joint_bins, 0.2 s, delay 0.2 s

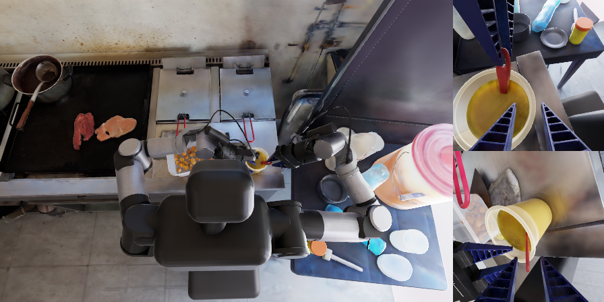R joints -2 -76 -15 -122 -110 81 -36, 270 -239 299, 12 56 -82, -40 -73 -55, 32. L joints -74 36 -63 -107 90 50 116, 254 -164 276, -20 -74 -65, -97 26 0, 36. Camera -39 -37 1279, 35 -1 -94, -3 -100 0

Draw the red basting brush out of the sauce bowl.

127 129 131 128 130 126 128 79 128 126 127 130 126 127 128 87
